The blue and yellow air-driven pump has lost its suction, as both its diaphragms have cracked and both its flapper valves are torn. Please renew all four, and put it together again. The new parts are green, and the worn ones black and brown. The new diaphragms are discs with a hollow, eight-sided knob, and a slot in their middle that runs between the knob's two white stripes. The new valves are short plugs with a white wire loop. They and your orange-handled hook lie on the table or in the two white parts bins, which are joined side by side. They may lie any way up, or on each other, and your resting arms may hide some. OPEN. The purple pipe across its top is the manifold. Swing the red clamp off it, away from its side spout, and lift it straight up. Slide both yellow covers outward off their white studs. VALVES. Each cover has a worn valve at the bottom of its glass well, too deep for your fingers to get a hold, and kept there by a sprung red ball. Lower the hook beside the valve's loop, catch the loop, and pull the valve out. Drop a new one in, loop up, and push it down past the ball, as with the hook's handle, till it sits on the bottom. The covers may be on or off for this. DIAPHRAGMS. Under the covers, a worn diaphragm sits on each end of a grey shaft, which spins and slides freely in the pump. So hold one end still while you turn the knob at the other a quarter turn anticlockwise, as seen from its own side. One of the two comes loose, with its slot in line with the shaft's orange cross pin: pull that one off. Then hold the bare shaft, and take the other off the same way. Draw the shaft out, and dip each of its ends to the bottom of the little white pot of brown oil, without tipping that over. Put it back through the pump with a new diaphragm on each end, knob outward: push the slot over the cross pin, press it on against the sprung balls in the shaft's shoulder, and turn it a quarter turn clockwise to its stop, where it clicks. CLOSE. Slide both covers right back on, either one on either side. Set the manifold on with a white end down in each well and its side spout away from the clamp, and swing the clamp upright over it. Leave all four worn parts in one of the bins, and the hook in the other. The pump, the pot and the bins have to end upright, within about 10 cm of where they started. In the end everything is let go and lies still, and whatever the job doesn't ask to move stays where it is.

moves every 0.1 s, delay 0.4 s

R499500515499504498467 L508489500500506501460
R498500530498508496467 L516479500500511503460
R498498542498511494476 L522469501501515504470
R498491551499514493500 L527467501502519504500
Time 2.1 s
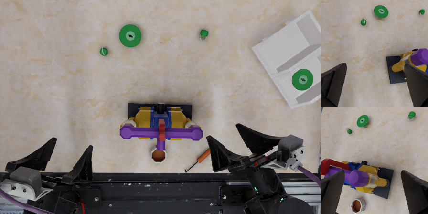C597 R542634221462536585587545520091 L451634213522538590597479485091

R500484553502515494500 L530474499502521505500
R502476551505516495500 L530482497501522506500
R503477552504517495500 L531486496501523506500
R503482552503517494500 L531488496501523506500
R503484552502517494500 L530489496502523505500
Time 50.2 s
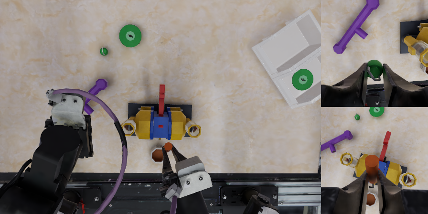C597 R503623215469547583595509530015 L457642223505589546599500488025

R464474509521495505490
R476473507516497506490
R486477505513499507490
R495481504509501508490
R499487502508502507490
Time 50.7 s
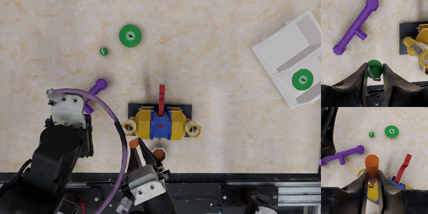C597 R486625218460531586591499542015 L457641223505589546599500488025

R500485502506502507490
R500484502506502507490
R500483501505502507490
R500486501505502507490
R500488501504502506490
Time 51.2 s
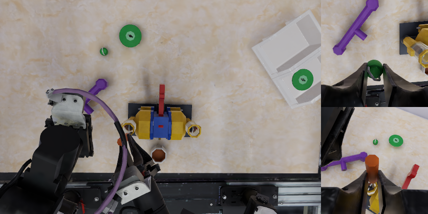C597 R482628219458526587589496545015 L457641223505589546599500488025

R500488501504502506490
R500487501504502506490
R501485501504502506490
R501483501504502506490
R500480501504502506490
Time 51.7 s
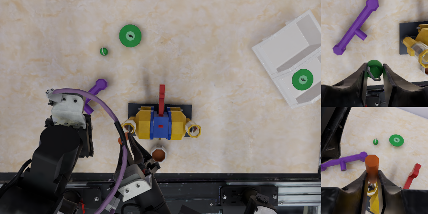C597 R482630219458525587589496545015 L457641223505589546599500488025

R500480501504502506490
R500480501504502506490
R500480501504502506490
R500481501504502505490
R501484500503501504490
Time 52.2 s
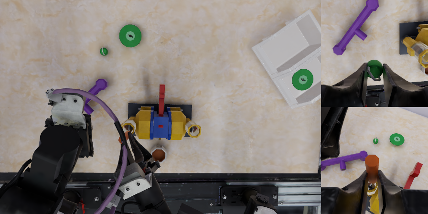C597 R482632219458524587589496545015 L457641223505589546599500488025

R501487500502501503490
R502490500
R502491500
R501492499
R501493499
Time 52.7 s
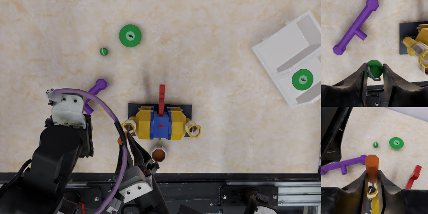C597 R482629219458520589590498543015 L457641223505589546599500488025

R501494499
R500495500
R499498500
hold
hold
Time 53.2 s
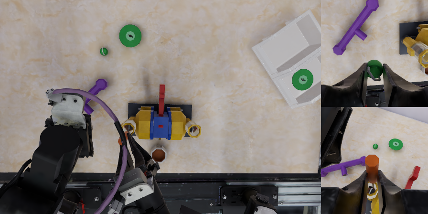C597 R482627219459519589591499543015 L457641223505589546599500488025

hold
R499502500
R500502500
R500502500
R500503500
